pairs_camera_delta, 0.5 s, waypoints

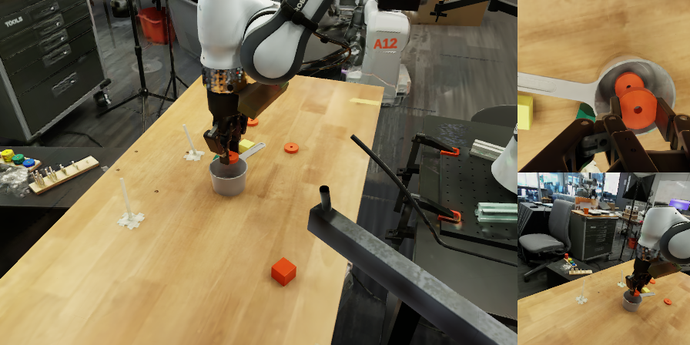R -64 -39 925, 0 79 62, -49 54 -68, 36. Camera 639, 0 -78 -62

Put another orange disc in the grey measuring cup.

position x=-5 y=+7 z=+4 rotation rx=+0.0 ry=+0.3 rz=-0.4 grip=-36
